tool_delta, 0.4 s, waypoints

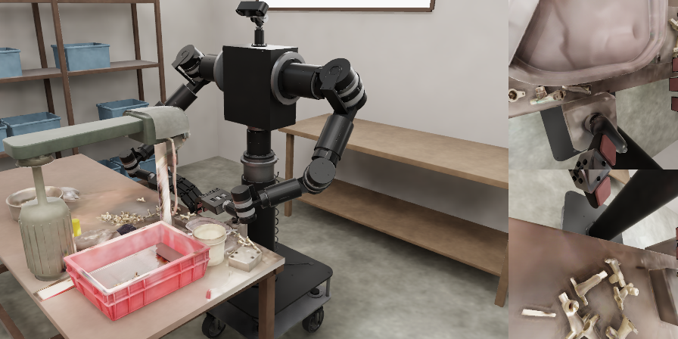R -336 883 2009, 94 15 32, 21 49 -84, 117, tips -38 84 167, 64 209 226, 62 236 200, 65 255 168. L -114 870 1788, 45 24 86, 82 -50 -29, 117, tips -32 -92 165, 51 -216 211, 45 -242 185, 45 -261 153. Base. Camera 924, 0 34 94, 100 0 0

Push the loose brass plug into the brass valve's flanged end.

R500500500500500500500t500500499i500500500m500500500r500500500 L501499497500500500500t500500501i500500500m500500500r499500500 B500500500
